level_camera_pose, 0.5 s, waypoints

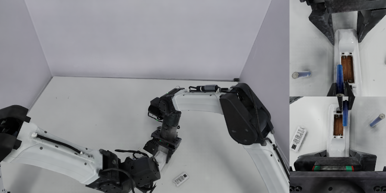R 75 656 405, -20 89 -41, -86 5 51, 50. L 13 619 332, 35 73 59, 84 3 -54, 9. Camera 671, 1 66 76, 100 -2 0
R519664351480589459414505551050 L503655333535573559584503446009

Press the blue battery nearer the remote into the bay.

R518664351480589459414504551040 L505654333536573558584501446001
